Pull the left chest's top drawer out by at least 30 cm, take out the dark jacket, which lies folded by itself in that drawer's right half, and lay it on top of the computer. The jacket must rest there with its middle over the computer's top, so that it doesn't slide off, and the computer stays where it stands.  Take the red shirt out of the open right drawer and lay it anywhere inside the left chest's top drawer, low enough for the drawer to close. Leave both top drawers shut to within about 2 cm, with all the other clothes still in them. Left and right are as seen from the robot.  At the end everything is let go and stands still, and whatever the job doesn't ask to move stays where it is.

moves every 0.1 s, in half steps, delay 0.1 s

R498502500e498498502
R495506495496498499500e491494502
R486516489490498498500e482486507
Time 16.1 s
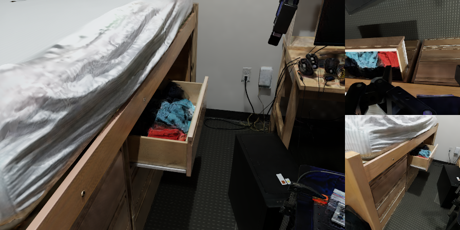C531 R563555424490595530465525410088e673507344

R477526483482496496500e469476510
R466534475474494497500e454466515
R455542470466492495500e439456520
R446544466460490494500e423448527
R437546467456490495500e408442532
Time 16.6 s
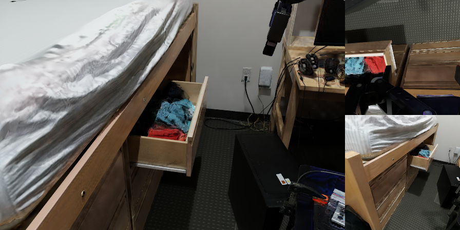C531 R558561419491598518467514407088e668504346

R428550465452490496500e394440539
R420552461445490497500e382440547
R411554457441490498500e370442557
R401556457438490502500e360448565
R392556457436492505500e350456573
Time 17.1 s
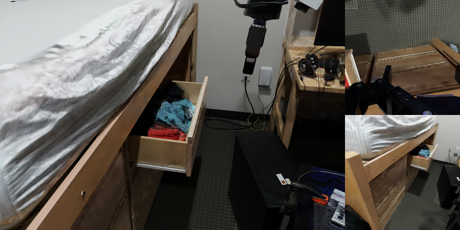C531 R545573410490598485472483406088e652495353

R386558460433494509500e344466582
R376558466430498512500e340478592
R368558475431502516500e338490601
R362558486430506522500e337506609
R356560497431510527500e340522614
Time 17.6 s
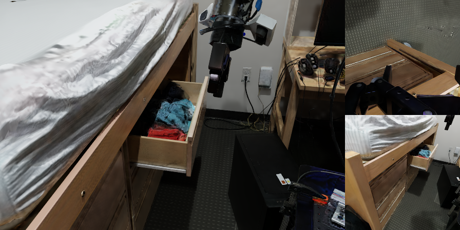C531 R525585401481583447474444421088e628490367

R353562511434516531500e343538619
R351568529438522534500e348554622
R352572543439528537500e358568626
R357580560445534538500e366584626
R364588576449538539500e376598626
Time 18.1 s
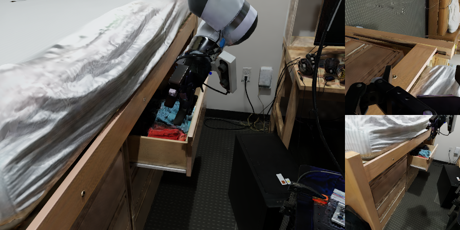C531 R500599402458551425479414454088e603496386

R375598591455544538500e387610622
R387606603460548537500e400620618
R401616612466552536500e414628611
R416624620470554535500e425634605
R433630625475556532500e437638597
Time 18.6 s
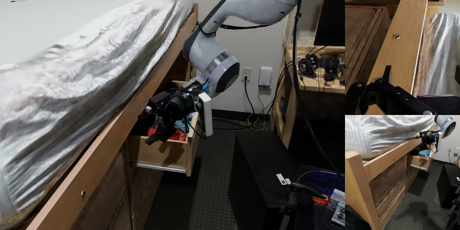C531 R480619418427520435488402484088e584514405

R449636626480556527500e449640588
R466638624485556523500e462638578
R480638618490556520500e472634568
R494634611492554517500e480628559
R504628601495550513500e488618551
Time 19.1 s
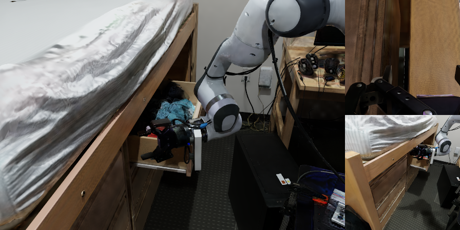C531 R474646439406504465496400498088e575537419

R514618591498546510500e493608542
R518606581500542508500e497598534
R520590570503536507500e501584527
R517574557503530505500e502570521
R513554546503524505500e505554517
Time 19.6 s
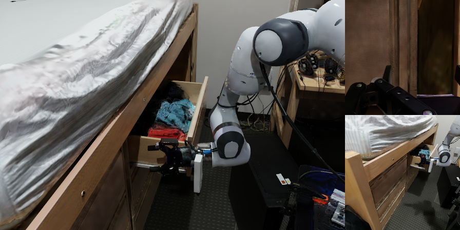C531 R479669453400502492498400501088e573554425

R505532534503516505500e503538513
R499512524503510505500e504524509
R496498518503506505500
R495492513503504505500
R496492511503504505500
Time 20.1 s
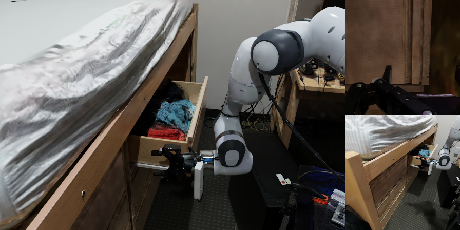C531 R481676456400502499497400501088e573560427

R496492509503504505500
R496494509503504505500
R498494508
R499498506
hold
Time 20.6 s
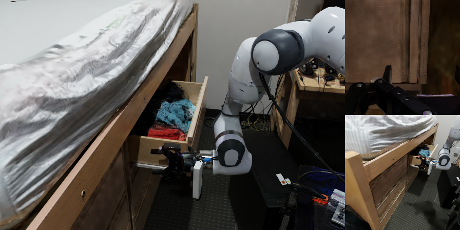C531 R480675457400501500499400500088e574560427

hold
hold
hold
hold
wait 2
R471494502498504500489
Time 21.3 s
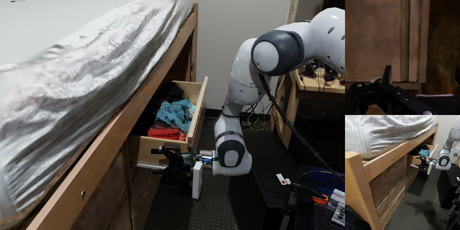C531 R480675458400500501500400500088e574561427

R442490506498506500489
R421488506498508498493
R406498509499504496491
R402506510499502494491
R410514512499500496493
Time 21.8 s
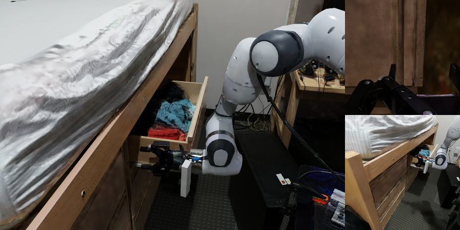C531 R470672459400498505502400500071e572562426

R413516515
R415516517495498495500
R425514519495498495500
R431512516495498495500
R444512513495500495500
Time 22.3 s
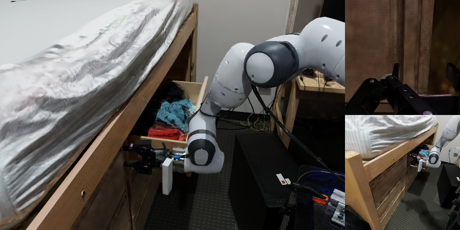C531 R455671462400498505502400498067e568567422

R455514509495500495500
R464514507495500495500
R470514506495500495500
R474514505495498495500
R477512503495498495500
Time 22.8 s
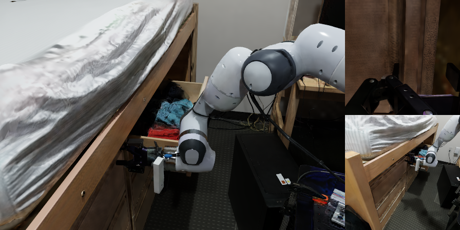C531 R449671463400498506502400498067e566572421

R479512504495498495500
R479512502495498495500
R480510500495498495500
R480510500495498495500
R480508500495498495500
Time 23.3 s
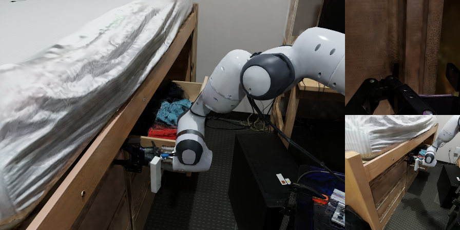C531 R447672464400498505502400498067e566573420

R480504500495498495500
R478500499495498495500
R478496499495498495500
R478492499495498495500
R476486499495498495500
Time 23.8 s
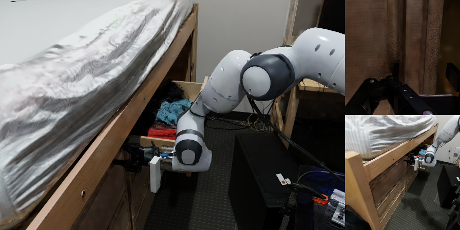C531 R446672464400498505502400499067e566574420

R476480499497498495500
R476476499497498493500
R476468499497498493500
R476460499497498493500
R500500500500500500500
R500500500
